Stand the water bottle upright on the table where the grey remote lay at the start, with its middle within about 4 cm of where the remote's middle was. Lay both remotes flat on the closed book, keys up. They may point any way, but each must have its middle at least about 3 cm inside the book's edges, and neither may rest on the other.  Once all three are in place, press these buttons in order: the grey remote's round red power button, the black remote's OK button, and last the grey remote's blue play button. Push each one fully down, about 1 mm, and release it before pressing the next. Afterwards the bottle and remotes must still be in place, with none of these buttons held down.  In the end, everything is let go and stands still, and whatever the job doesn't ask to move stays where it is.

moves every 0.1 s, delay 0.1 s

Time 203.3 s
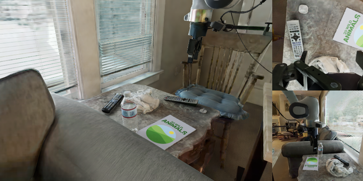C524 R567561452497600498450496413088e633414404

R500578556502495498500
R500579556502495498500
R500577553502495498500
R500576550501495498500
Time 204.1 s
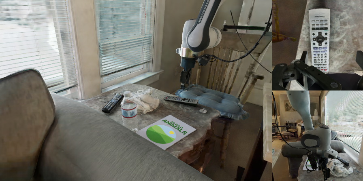C524 R569602475500600499454499411088e610440431

R497530509
R498520508
R499510507
R500504506
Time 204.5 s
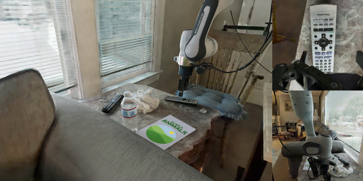C524 R568610476501600499455499411088e607448435

R501501505
R501500504
R502500504
R502500503
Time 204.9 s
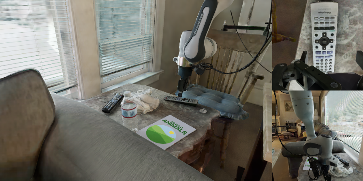C524 R567610477500600499455500410088e607449435

R502500502
hold
hold
hold
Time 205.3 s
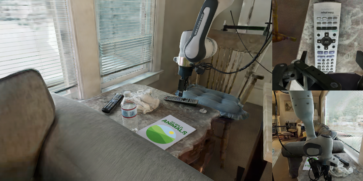C524 R568611477500600500456500410088e607449436

hold
R502506501
R504512502
R504518502
R503522503
R501523503
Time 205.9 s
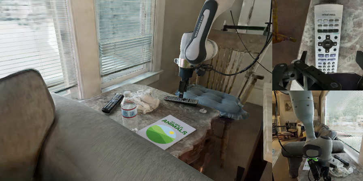C524 R569614477500600500456500410088e606451437

R499524502
R498521502
R497518502
R497512502
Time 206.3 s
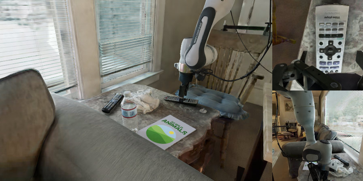C524 R570620477501600500456500410088e605456439

R497506502
R498502502500499500460
R498500501500499500460
R499500501500500500460
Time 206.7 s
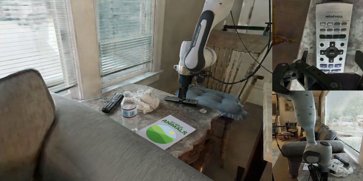C524 R569622478500600500457500410075e604458439

R499500500500500500460
R500500500500500500460
R500500500500500500460
R500500500499500500460
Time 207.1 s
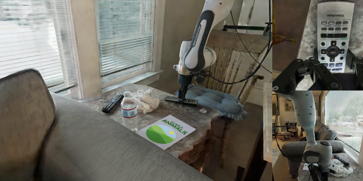C524 R569622478500600500457500410052e605458439

R500500500499500500460
R500500500499500500460
hold
hold
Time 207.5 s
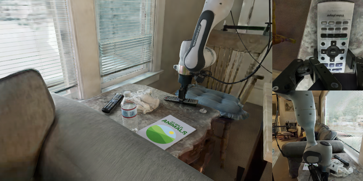C524 R569622478500600500457500410052e605458440

hold
hold
R500489498
R500479498
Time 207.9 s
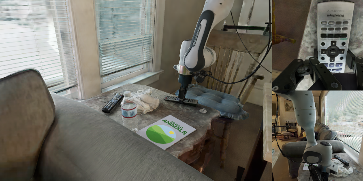C524 R569622478500600500457500410052e605457439

R496462487500502500490
R494446476500504500490
R489450451500510499490
R486459429500515499490
